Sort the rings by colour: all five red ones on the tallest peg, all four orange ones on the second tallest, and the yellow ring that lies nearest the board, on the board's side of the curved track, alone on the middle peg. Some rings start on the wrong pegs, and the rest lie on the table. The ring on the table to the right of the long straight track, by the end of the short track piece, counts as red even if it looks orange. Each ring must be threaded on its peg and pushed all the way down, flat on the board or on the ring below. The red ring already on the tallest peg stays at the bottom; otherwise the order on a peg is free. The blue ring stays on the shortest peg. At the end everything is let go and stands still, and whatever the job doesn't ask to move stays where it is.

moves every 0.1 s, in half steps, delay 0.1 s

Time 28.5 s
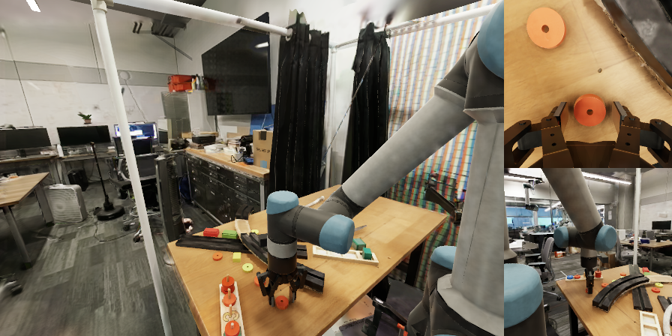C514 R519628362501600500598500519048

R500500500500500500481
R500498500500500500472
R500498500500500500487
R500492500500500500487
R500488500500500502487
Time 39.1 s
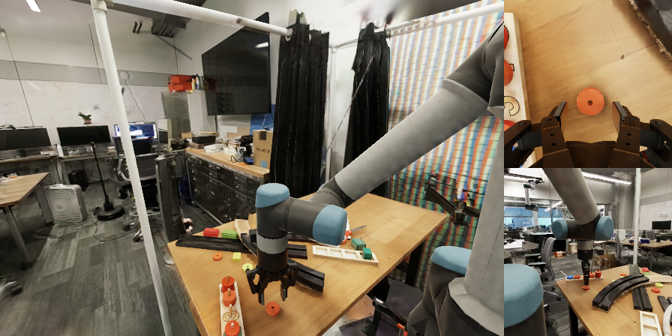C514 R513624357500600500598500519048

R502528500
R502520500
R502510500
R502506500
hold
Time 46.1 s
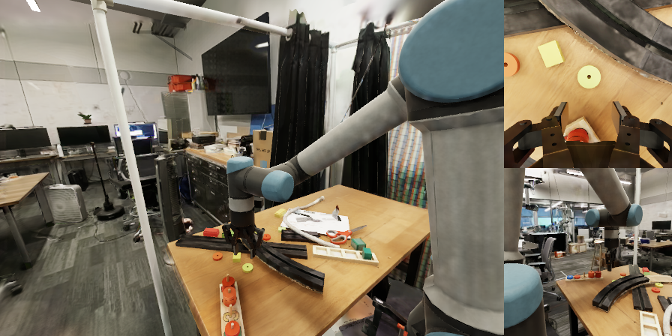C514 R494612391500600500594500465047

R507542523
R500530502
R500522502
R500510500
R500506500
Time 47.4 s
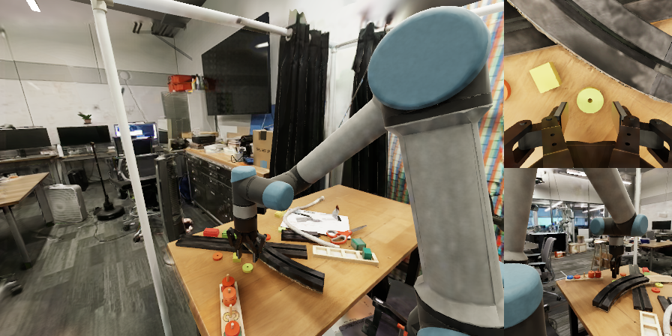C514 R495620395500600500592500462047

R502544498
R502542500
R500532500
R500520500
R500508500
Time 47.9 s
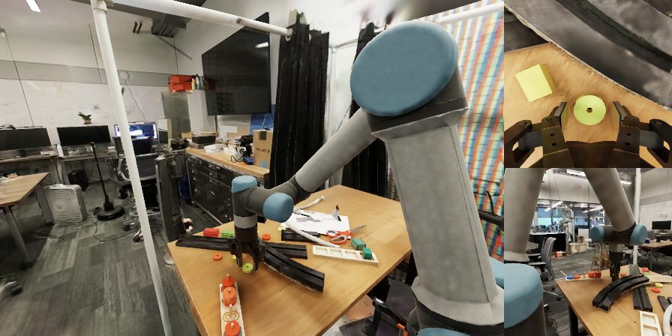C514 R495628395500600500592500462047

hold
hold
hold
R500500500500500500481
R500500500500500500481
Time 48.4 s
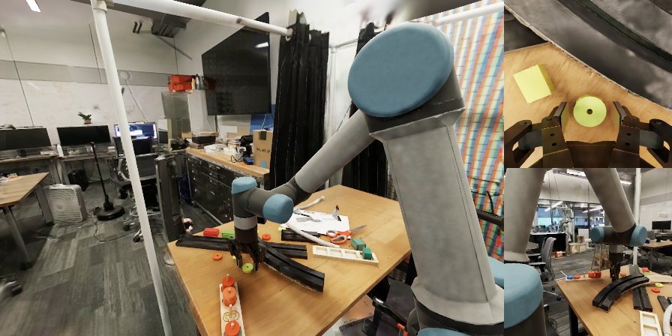C514 R495628395500600500592499462047

R500498500500500500473
R500498500500500500487
R500494500500500500487
R500488500500500500487
R500472500
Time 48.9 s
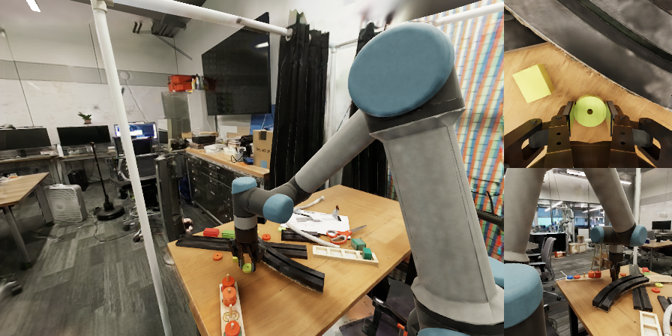C514 R495628395501600500592499462033

R498458502
R496434503500496502490
R496420501500494502490
R490416471500480502490
R484424440502468502490
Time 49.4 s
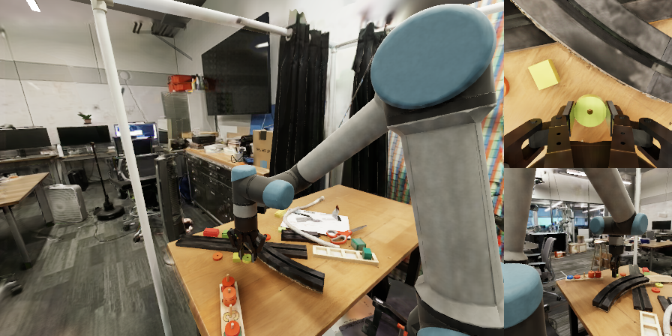C514 R495615394501600499594499466033

R473452397502448502490
R466476374500438502490
R466494360500436500490
R466494360500442502490
R471506377500464502490
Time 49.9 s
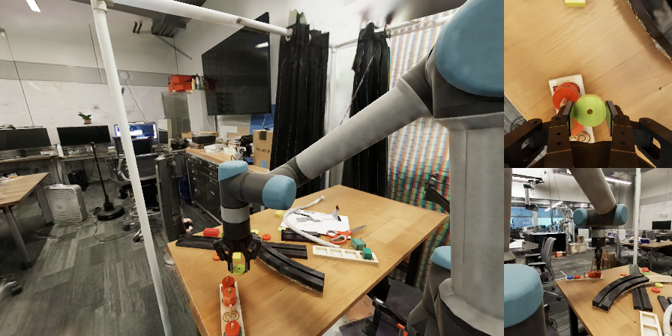C514 R489610369501600500600499506033

R475518395500480502490
R486530440
R494532469
R499526496
R499518496
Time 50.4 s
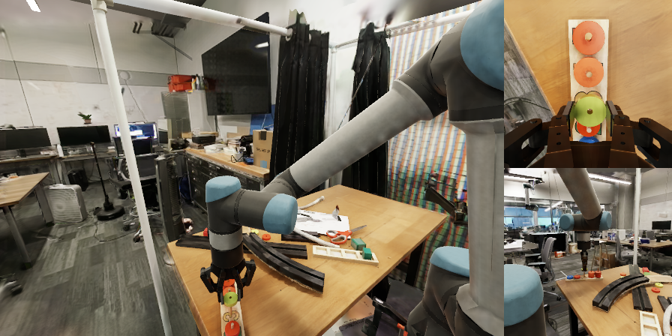C514 R486615352500600500598500519033

R500508500
hold
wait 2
R500502498
R500504498
R500508498
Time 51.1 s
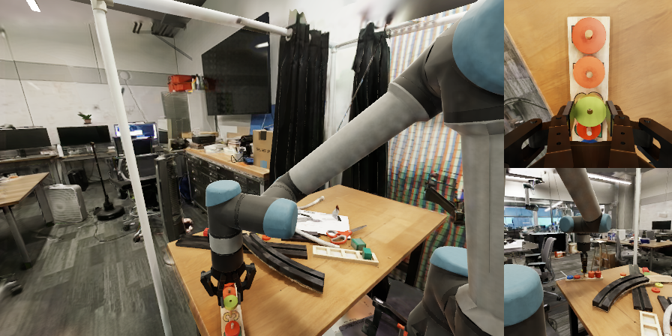C514 R486617352500600500598500519033

R500510500
R500512500
R500510500
R500508500
R500504500
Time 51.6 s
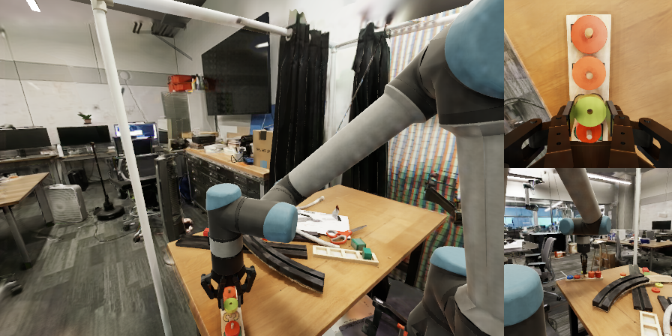C514 R486619352500600500598500519033

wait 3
R500506498
R498512498
R498522500
R500526500
R500524500
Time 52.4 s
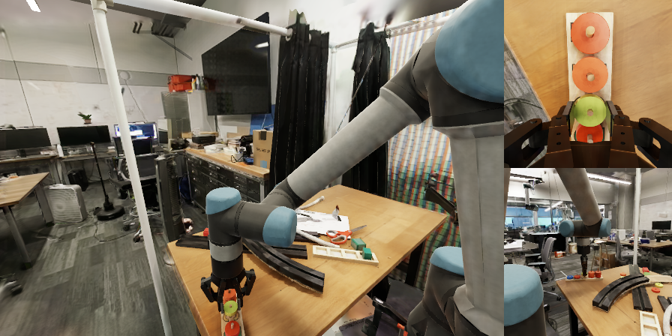C514 R485622352500600500598500519033

R500518500
R500510500
R500508498
R500504500500500500515
R500502500500500500515
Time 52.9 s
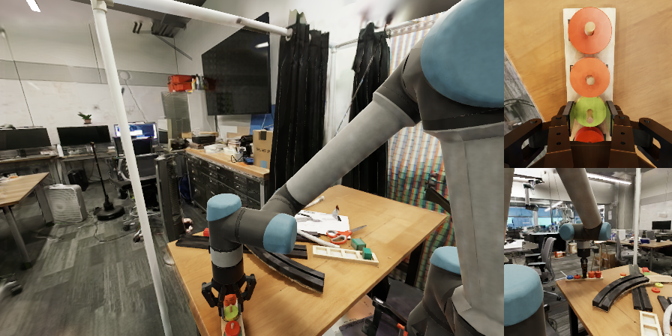C514 R485625352500600500598500519033

R500494500500500500515
R500488500500500500506
R500474500
R498460500
R493428516
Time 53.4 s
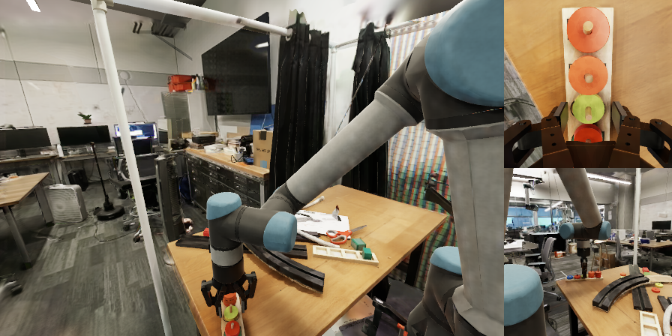C514 R486622352501600500598499519048

R488404531500498500500
R473424579500492502500
R460458616500486502500
R452488644500482502500
R452492646500480500500
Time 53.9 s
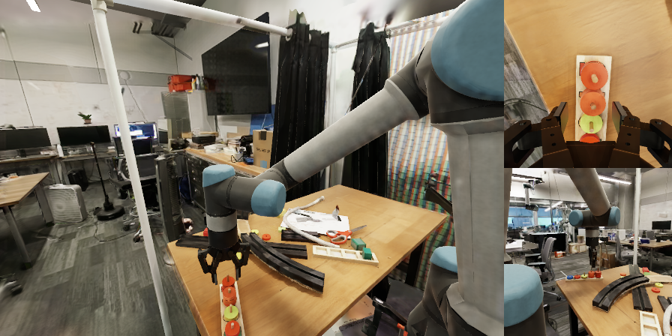C514 R480610370500600500597500526048

R454498648500480500500
R456498648500482500500
R460500635500488500500
R461504622500492500500
R474512583
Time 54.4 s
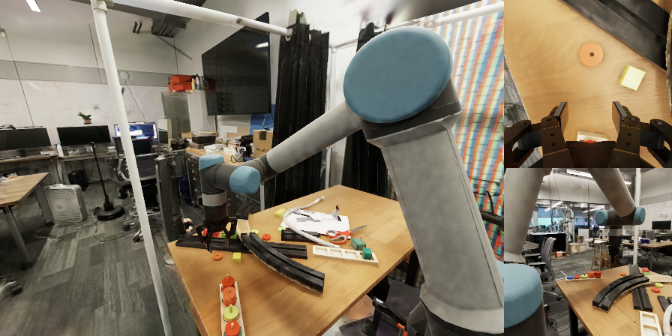C514 R470610402501600499593500538048

R482518555
R494518522
R495514513
R499506504
hold
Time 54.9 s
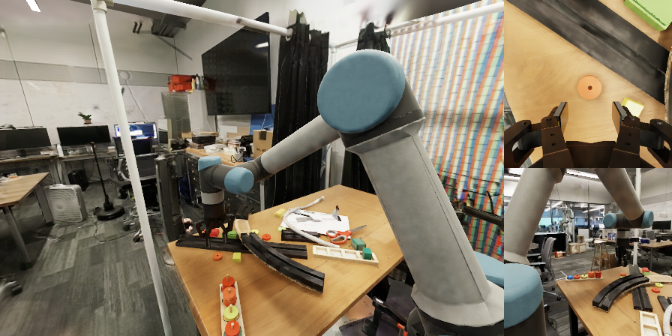C514 R468614409501600499592500538048

hold
hold
R497498507500516500500
R494496511500534500500
R495498513500536500500
R496498511500526500500
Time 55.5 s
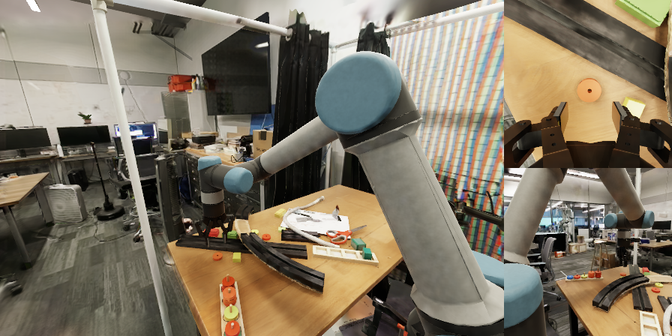C514 R467613410501600499597500523048

R497500507500512500500
hold
hold
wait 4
R500514500
R500528500
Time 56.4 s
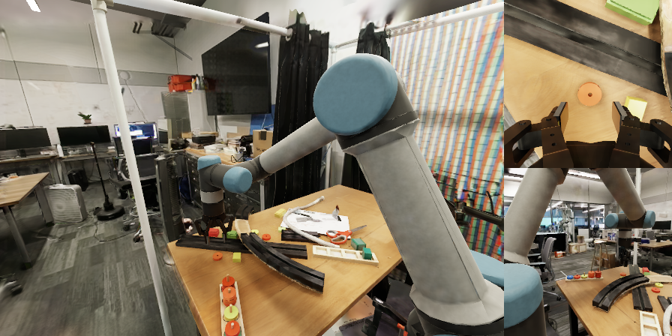C514 R467614411501600499598500518048

R500554500
R502570498
R502564498
R502548498
R502528498
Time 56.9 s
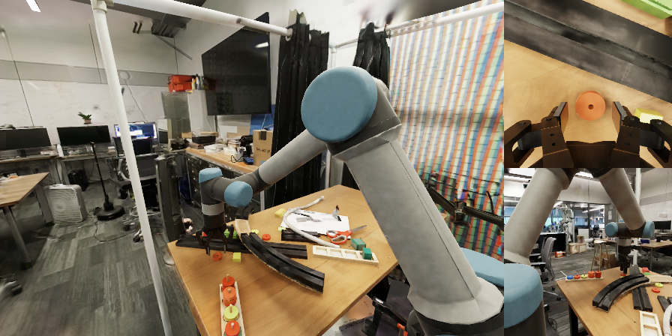C514 R467626411500600500598500518048

R502520498
R502508498
R502506498
hold
hold
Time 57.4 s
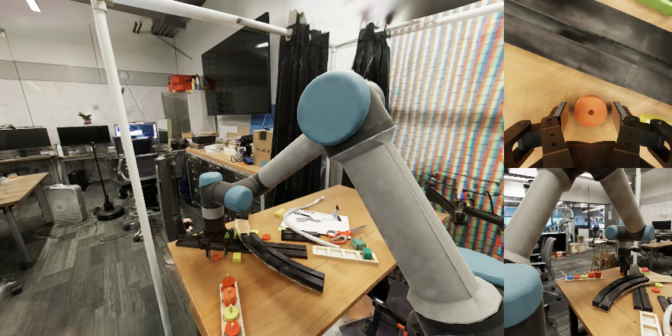C514 R467628411501600499598500518048

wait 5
R500498500500500500481
R500498500500500500481
R500498500500500500473
R500496500500500500487
R500492500500500500487
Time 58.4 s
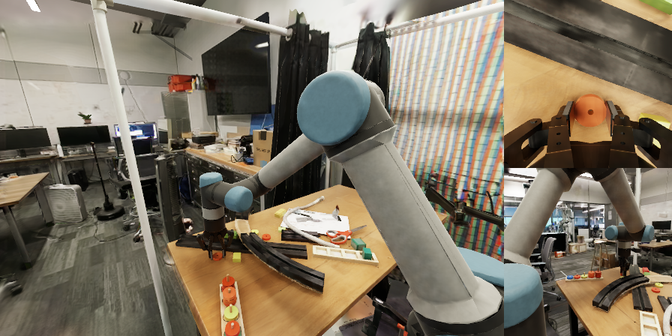C514 R467628411501600499598499518033

R500486500502500500487
R498470500
R498456500
R498432500
R498416500
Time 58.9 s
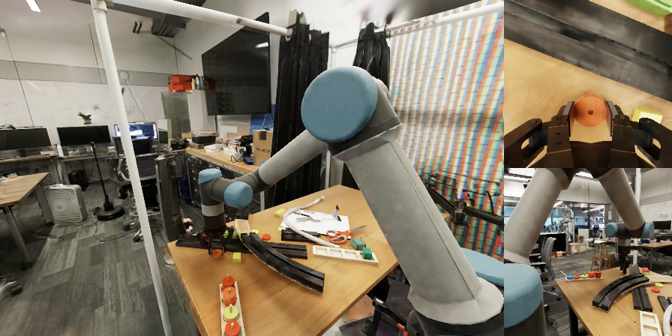C514 R467622411501600500598499518033

R509414465
R523426432
R537454389
R543478369
R548494354
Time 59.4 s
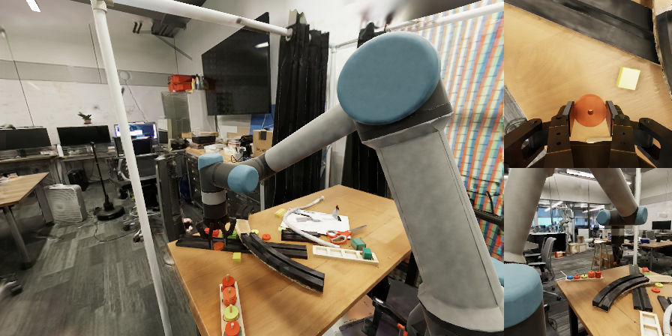C514 R473609393501600500598499518033

R548494356
R544496367
R541502378
R528514419
R515522452
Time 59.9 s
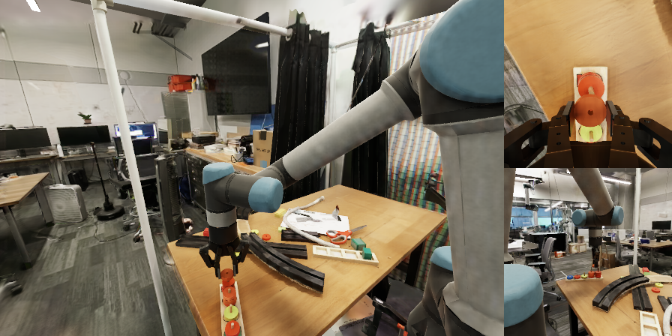C514 R483610366501600500598499518033

R503520485
R502516491
R502508500
R500504500
hold
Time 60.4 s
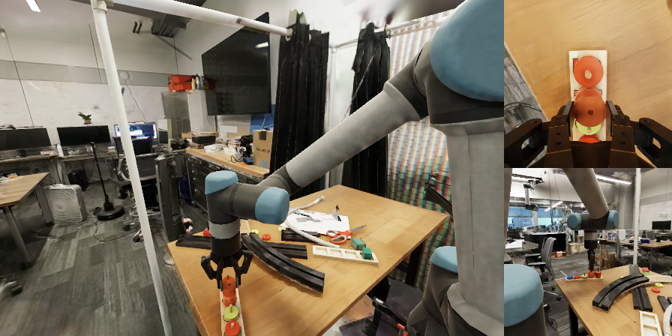C514 R484614362501600500598499518033

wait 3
R500504500
R498508498
R498510498
R500510500
R500510500
R500512500
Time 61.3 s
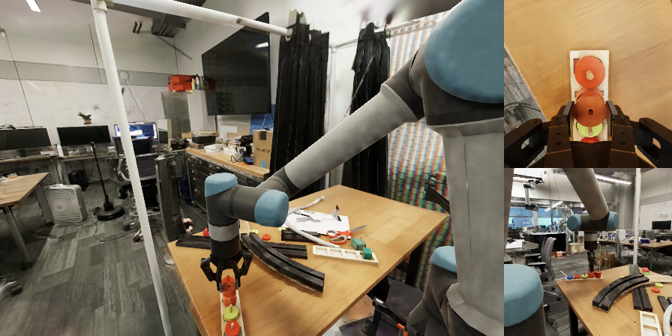C514 R483615362501600500598499518033

R500508500
R502504500
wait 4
R500504500
R500508500
R500506500500500500515
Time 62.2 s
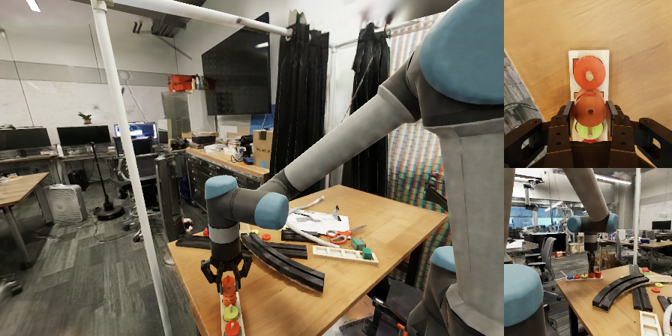C514 R483617362501600500598499518033

R500504500500500500515
R500496500498500500515
R500488500500500500506
R504484481
R507482462
